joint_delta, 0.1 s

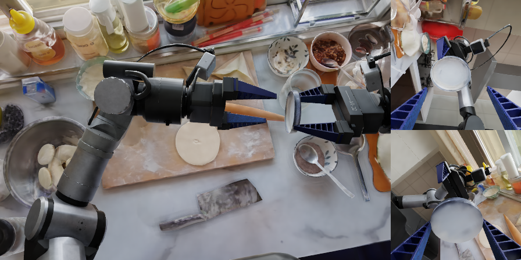R joints -18 -82 21 -88 7 -74 21, 358 -216 325, 21 98 -1, 80 -18 -58, 84. L joints -59 20 -26 -70 123 68 65, 372 -159 337, -21 -98 0, 17 -4 98, 102. Camera 201 8 1013, 22 -4 -97, -18 -98 0

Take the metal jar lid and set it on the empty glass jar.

R500500500500500500500459 L498554529469526530464501
